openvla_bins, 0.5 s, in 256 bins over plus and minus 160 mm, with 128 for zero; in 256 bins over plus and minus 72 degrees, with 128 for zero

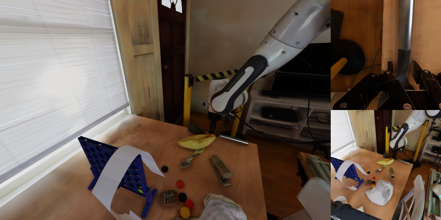R 283 148 786, 6 88 47, -43 45 -79, 35. Camera 532, -5 -88 -47

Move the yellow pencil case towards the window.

127 111 119 128 128 128 100
